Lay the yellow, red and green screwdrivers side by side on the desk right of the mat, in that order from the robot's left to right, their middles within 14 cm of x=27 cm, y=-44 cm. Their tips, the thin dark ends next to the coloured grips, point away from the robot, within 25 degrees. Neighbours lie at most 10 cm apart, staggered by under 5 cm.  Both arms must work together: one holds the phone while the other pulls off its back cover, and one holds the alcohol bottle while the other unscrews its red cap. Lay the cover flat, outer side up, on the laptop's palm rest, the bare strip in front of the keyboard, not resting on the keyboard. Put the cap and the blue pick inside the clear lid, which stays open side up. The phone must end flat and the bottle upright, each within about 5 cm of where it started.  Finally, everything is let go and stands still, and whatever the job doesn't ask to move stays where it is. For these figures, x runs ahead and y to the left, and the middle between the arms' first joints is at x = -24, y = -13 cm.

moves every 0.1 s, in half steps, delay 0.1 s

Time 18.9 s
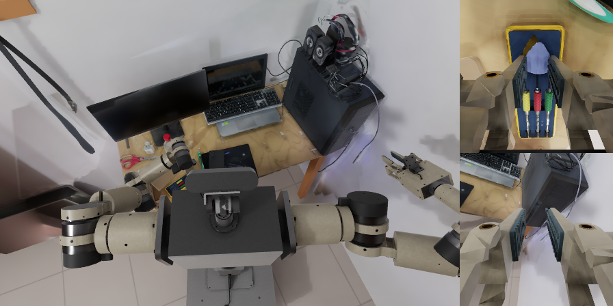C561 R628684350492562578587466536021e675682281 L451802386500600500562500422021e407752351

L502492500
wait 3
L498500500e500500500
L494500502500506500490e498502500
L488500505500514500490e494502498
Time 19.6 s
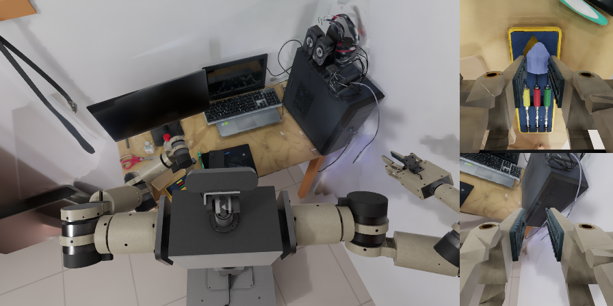C561 R628684350492562578587466536021e675682281 L452800386500600500561500421021e407751352

L480502507500518500490e490504497
L474502509500522500490e488506495
L469502510500526500490e486508495
L467504510500528500490e484508495
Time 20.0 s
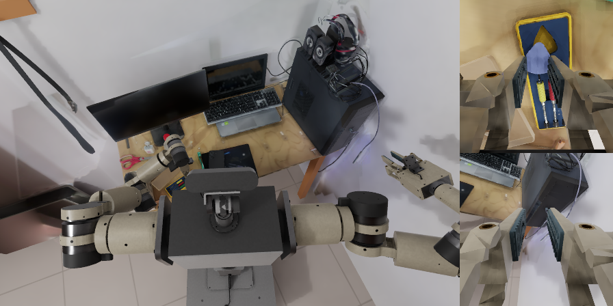C561 R628684350492562578587466536021e675682281 L447801388500600500548500412021e405752351

L463504510500530500490e482508493
L459502510500532500490e482508493
L460502508500532500490e482508493
L460504508500530500490e482508493
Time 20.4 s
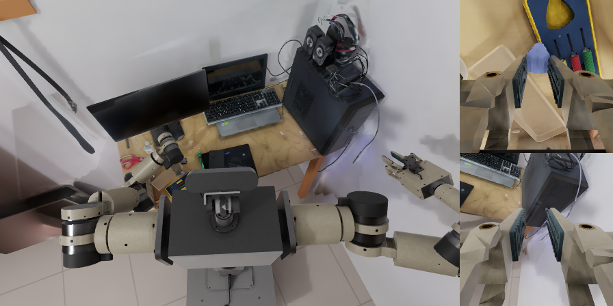C561 R628684350492562578587466536021e675682281 L439801391500600500525500403021e402754350

L460504508500530500490e482508493
L462502506500528500490e484506493
L464502506500526500490e486506495
L468502504500522500490e488504495
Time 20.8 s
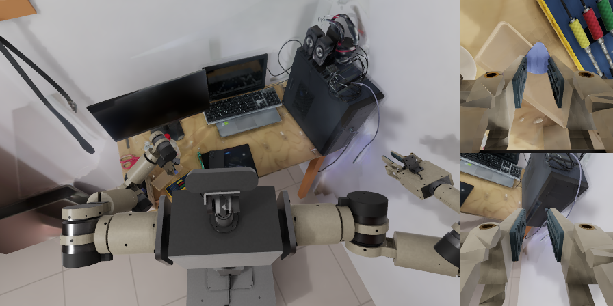C561 R628684350492562578587466536021e675682281 L430802392501600500501500400021e398755348

L474502503500518502490e490504496
L482502503500514502490e492502498
L490500501500506500490e494502498
L496500500e498502498
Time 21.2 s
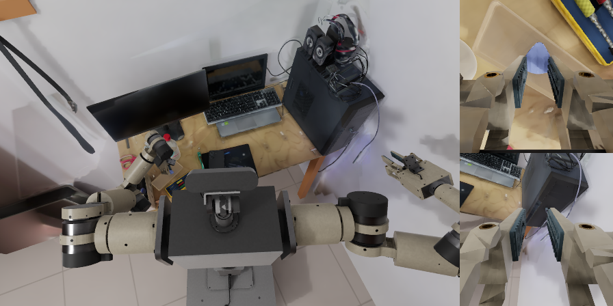C561 R628684350492562578587466536021e675682281 L425802393500600500489500401021e396756348

hold
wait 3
L498508500
L498516500
L500518500
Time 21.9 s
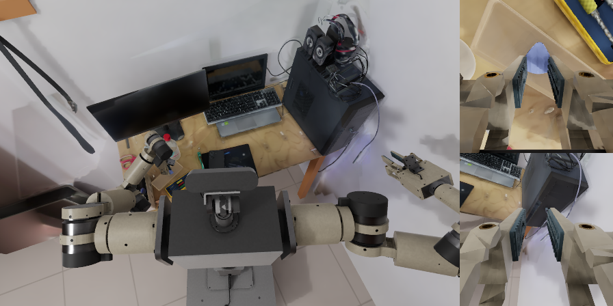C561 R628684350492562578587466536021e675682281 L425803393500600500489500401021e396757347

L500516500
L500514498
L500510498
L498508500
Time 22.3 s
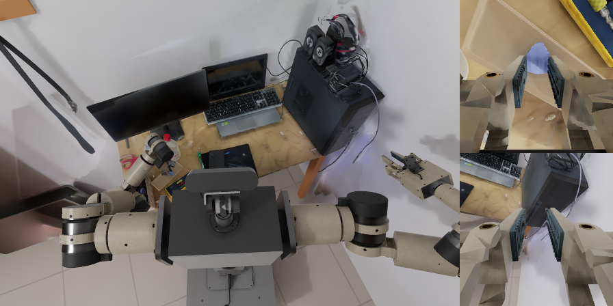C561 R628684350492562578587466536021e675682281 L425806393500600500489500401021e395758346

L498504500500502500514
L500500500500500500510
L500500500500500500507
Le492498504
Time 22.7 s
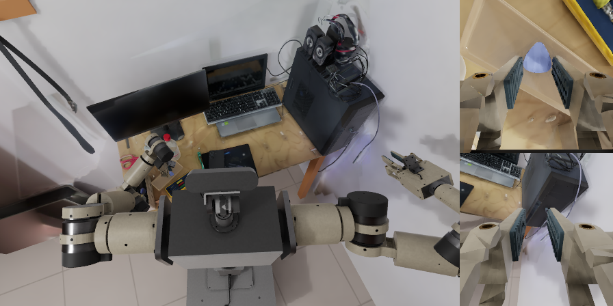C561 R628684350492562578587466536021e675682281 L425807393500600500489500401029e395758346

hold
hold
L500488500500500500506
L500476500500500500506
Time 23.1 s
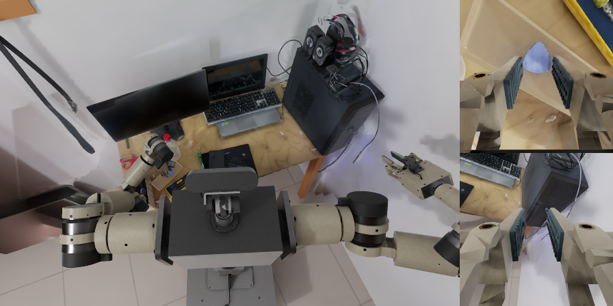C561 R628684350492562578587466536021e675682281 L425807393500600500488500401030e394758346

L502474502
L502474500
L502484500
hold
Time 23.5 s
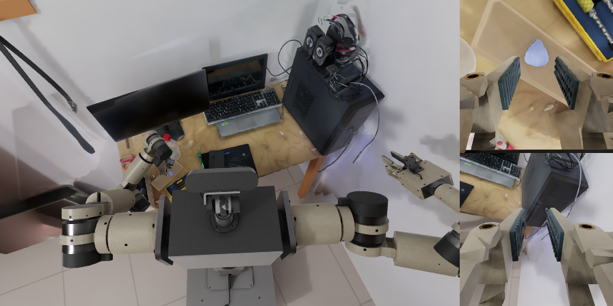C561 R628684350492562578587466536021e675682281 L425802393500600500488500401035e395756348

hold
hold
L512502491500512500500e500502500
L542502468500546500500e508506496
L571502442500580500500e518510493
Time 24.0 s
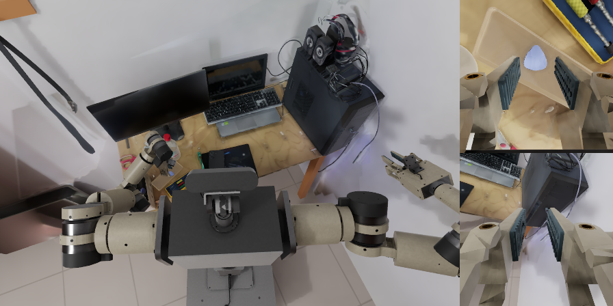C561 R628684350492562578587466536021e675682281 L428801391500600500478500402035e396756348

L582504424500594500500e522510491
L572504424500584500500e520510491
L545502446500554500500e514506493
L515500479500520500500e506502496
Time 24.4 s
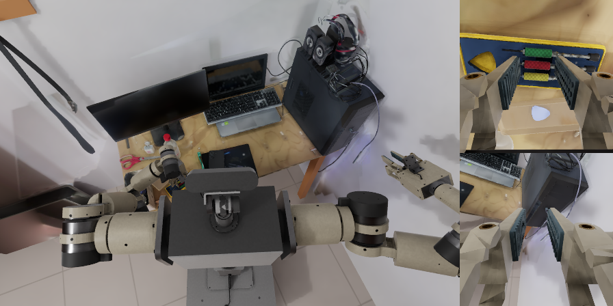C561 R628684350492562578587466536021e675682281 L443802376500600501425500434035e400758346

hold
hold
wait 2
L500506500
L500510500
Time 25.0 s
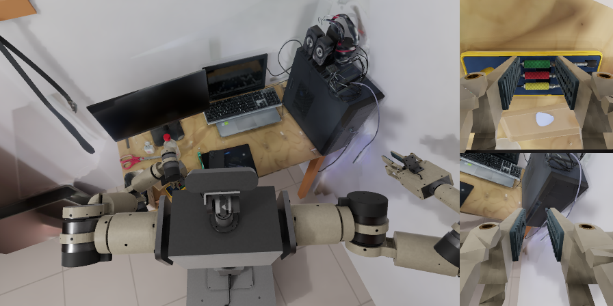C561 R628684350492562578587466536021e675682281 L444802375500600500422500438035e400759345

L500510500
L500510500
L498508500
L498506500e513510487
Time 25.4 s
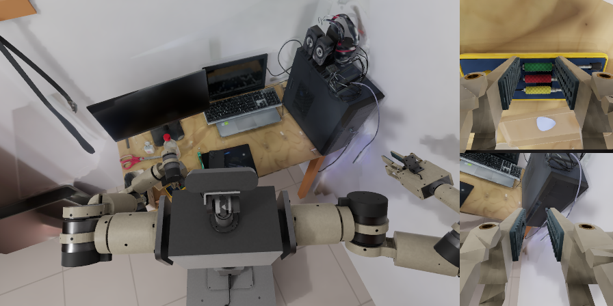C561 R628684350492562578587466536021e675682281 L445804375500600500422500438035e400759345

L500506500e517510485
L502504498498500500465
L500500498498500500465
L500500500500500500473
